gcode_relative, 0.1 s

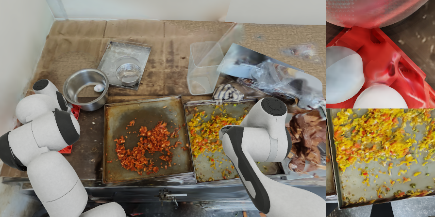R 330 -267 319, 1 1 -100, 0 -100 -1, 78. L 556 579 58, 1 -1 -100, -68 -73 0, 55. Camera 2 20 1164, 48 3 -88, 4 -100 -1

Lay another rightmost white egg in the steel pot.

T2 G91 G1 X-0.5 Y-0.4 Z-0.1 A0.0 B0.0 C0.0 S39.2
